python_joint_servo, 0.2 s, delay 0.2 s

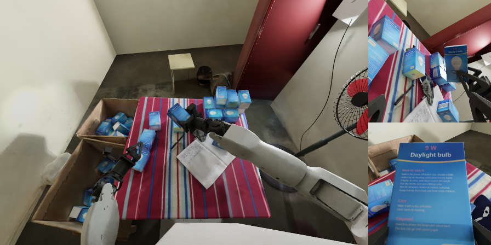R joints -30 -34 60 98 -46 -21 -2, 586 66 213, 56 71 -42, 77 -64 -6, 65. L joints -33 6 17 -119 65 33 12, 420 280 215, 91 -36 -20, -3 -54 84, 89. Torso joints -161. Base. Head 0 57. Camera 160 62 830, 54 0 -84, 0 -100 0
right.servo_j([-0.516, -0.596, 1.040, 1.710, -0.801, -0.363, -0.028])
right.gripper.move(0.065)
left.servo_j([-0.574, 0.096, 0.291, -2.082, 1.134, 0.580, 0.201])
left.gripper.move(0.089)
torso.move(-0.161)
base.move(0.000, 0.000, 0.000)
head.move(0.000, 0.996)

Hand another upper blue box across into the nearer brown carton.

right.servo_j([-0.509, -0.603, 1.074, 1.729, -0.737, -0.295, 0.081])
right.gripper.move(0.062)
left.servo_j([-0.535, 0.092, 0.221, -2.066, 1.157, 0.564, 0.235])
left.gripper.move(0.090)
